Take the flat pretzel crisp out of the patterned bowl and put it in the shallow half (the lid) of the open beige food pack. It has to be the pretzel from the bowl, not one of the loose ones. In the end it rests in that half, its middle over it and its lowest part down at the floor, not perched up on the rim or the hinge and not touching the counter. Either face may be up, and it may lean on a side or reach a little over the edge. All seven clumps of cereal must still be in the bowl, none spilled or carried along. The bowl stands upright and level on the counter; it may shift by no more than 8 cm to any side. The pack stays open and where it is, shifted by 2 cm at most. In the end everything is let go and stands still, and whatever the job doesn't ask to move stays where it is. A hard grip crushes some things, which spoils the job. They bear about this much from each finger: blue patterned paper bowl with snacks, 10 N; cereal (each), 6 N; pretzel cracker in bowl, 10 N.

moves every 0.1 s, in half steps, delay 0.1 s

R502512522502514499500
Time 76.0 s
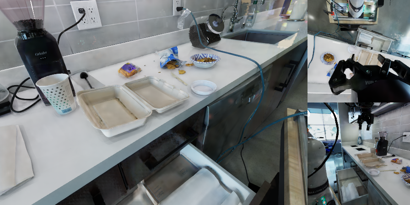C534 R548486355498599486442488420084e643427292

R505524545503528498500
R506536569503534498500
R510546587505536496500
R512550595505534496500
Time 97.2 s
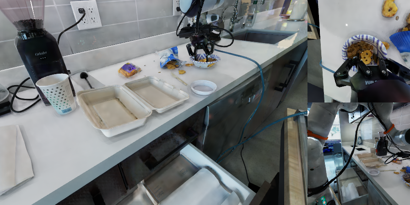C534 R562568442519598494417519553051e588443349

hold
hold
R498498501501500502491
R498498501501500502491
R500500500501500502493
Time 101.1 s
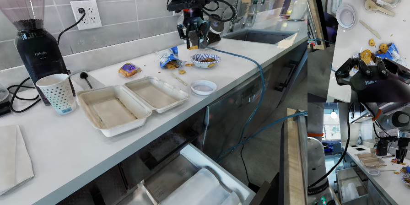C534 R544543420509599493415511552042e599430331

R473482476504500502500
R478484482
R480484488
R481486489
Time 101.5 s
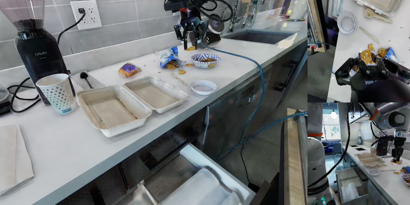C534 R541543415508599493415511552042e600429329

R480486491
R480486491
R481484492
R485484497
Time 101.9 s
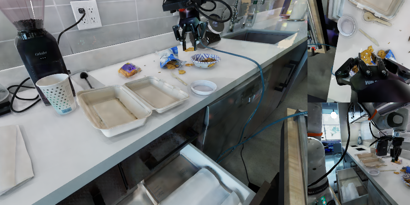C534 R539543412508599493415511552042e600429328

R488484502
R491484505
R492486506
R495486507
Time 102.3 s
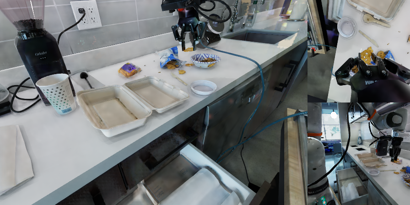C534 R538542412508600494415510552042e600428328

R497490505
R499494506
R499498506
R501500504
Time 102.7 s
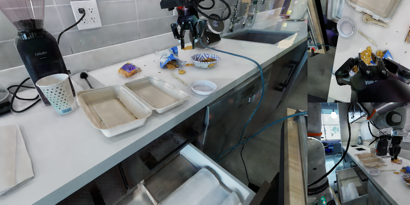C534 R537541412508600495415509552042e601428327

R501502504
R500502503
hold
hold
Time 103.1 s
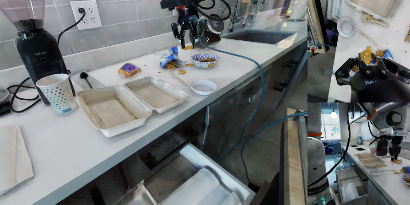C534 R537541412508600495415509552042e601428327

hold
hold
hold
hold
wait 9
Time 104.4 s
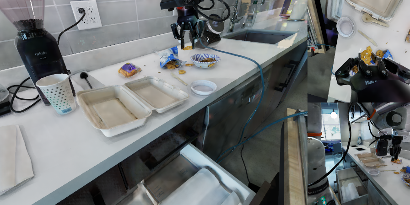C534 R537541412508600495415509552042e600428327

hold
R485500481
R469500461
R453500438
R442500421
R440500412
R459500426
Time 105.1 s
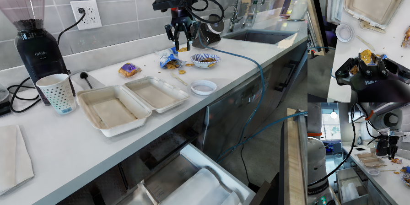C534 R528541404508600495415509551042e599428326

R463500425
R465500423
R460498414
R469498425
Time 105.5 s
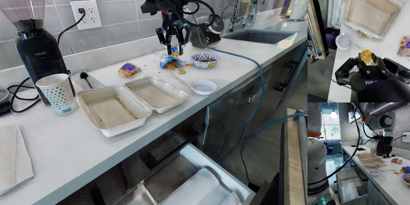C534 R521542396509600495415510551042e597428324

R466498422
R463500422
R458500416
R467500426
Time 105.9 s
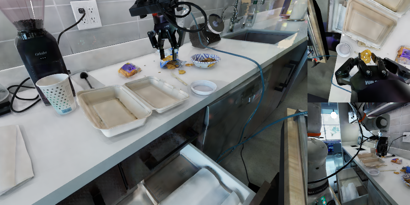C534 R514543386509599495415510551042e596428323

R464506426
R462514426
R455520421
R462520433
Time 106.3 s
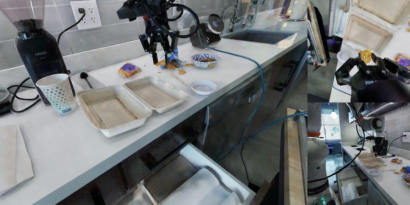C534 R507543376509599495415510551042e594428321

R464538439
R465556446
R465568446
R471560454
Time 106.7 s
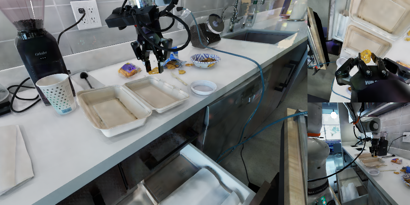C534 R501549367509599496415510551042e591430320

R480560465
R489556476498504504500
R495552484498504504500
R498546484498504504500
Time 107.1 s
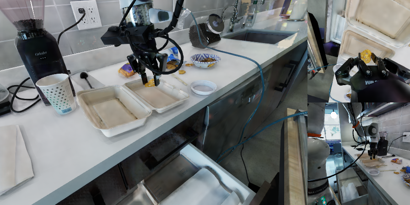C534 R498558365510599497415510551042e586432321

R499540483498504504500
R499532483498504504500
R500526484497504505500
R500524484497504505500
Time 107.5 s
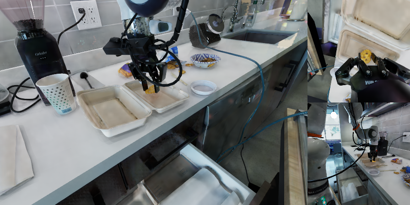C534 R498563364510599497415510551042e583433322

R500520484497504505500
R502520486498504504500
R502520486
R502516486
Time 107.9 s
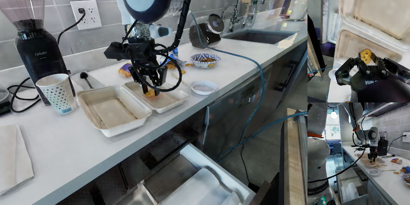C534 R498565364509600497415510551042e582434323

R502510486
R502506486
R502502486
R502502486
